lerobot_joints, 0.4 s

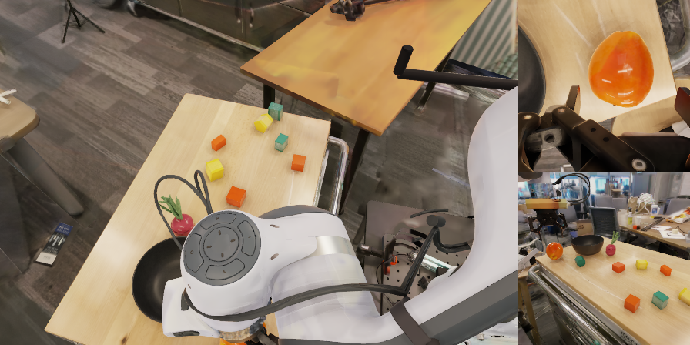R joints 23 -3 3 -134 1 130 -41, 444 218 99, 0 0 -100, -92 40 0, 88. Camera 384 329 722, 15 -57 -81, -97 -26 0
{"j1.pos": 23.0, "j2.pos": -3.1, "j3.pos": 2.9, "j4.pos": -133.8, "j5.pos": 0.6, "j6.pos": 129.9, "j7.pos": -40.7, "grip.pos": 100}

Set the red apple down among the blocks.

{"j1.pos": 23.0, "j2.pos": 2.4, "j3.pos": 3.0, "j4.pos": -136.7, "j5.pos": 0.3, "j6.pos": 138.4, "j7.pos": -41.3, "grip.pos": 100}
